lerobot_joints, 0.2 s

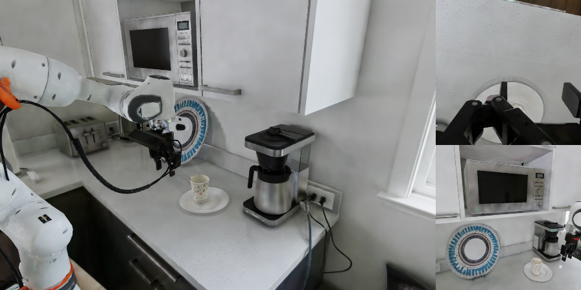R joints 2 -26 -9 -139 2 116 -9, 423 -35 247, 5 9 -100, -2 100 8, 60. Camera -168 -722 684, 75 56 -36, 60 -80 -1
{"j1.pos": 1.8, "j2.pos": -25.7, "j3.pos": -8.5, "j4.pos": -138.5, "j5.pos": 2.4, "j6.pos": 115.9, "j7.pos": -8.5, "grip.pos": 70}

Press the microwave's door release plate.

{"j1.pos": 3.0, "j2.pos": -31.9, "j3.pos": -6.3, "j4.pos": -141.3, "j5.pos": -3.3, "j6.pos": 119.5, "j7.pos": -14.2, "grip.pos": 61}
